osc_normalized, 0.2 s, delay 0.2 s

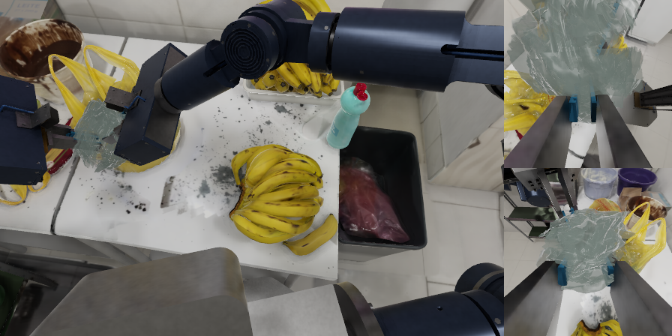R 396 110 338, 23 71 -67, 95 -30 0, 29. L 392 155 318, 12 -66 -74, -98 -18 0, 10. Camera 54 -53 818, 43 -9 -90, -20 -98 0

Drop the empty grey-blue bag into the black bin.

[0.009, -0.007, 0.011, -0.007, 0.000, -0.004, 1.00, 0.000, 0.000, 0.000, 0.000, 0.000, 0.000, 1.00]
